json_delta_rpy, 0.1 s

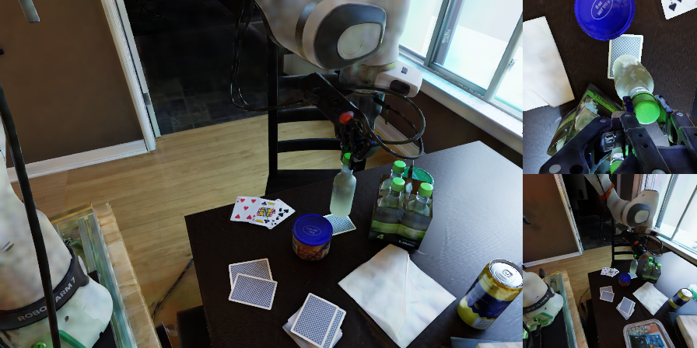R 576 -35 200, 0 0 -100, 19 98 0, 26. Camera 149 -400 623, 38 66 -65, 85 -53 -3

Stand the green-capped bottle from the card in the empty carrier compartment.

{"arm": {"position": {"x": 5.3, "y": -2.6, "z": 22.5}, "rotation": {"roll": -0.2, "pitch": -0.2, "yaw": -1.2}, "grip": 0.10}}
